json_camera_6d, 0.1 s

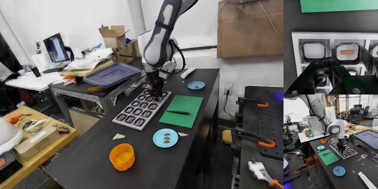R 94 14 827, 23 85 48, -52 52 -68, 48. Camera 450, -22 -86 -47
{"arm": {"position": [0.094, 0.014, 0.827], "rotation": [0.823, 0.093, -0.560, -0.520, 0.520, -0.677], "gripper": 0.048}}

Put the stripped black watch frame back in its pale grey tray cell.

{"arm": {"position": [0.092, 0.020, 0.828], "rotation": [0.817, 0.093, -0.568, -0.532, 0.502, -0.682], "gripper": 0.008}}
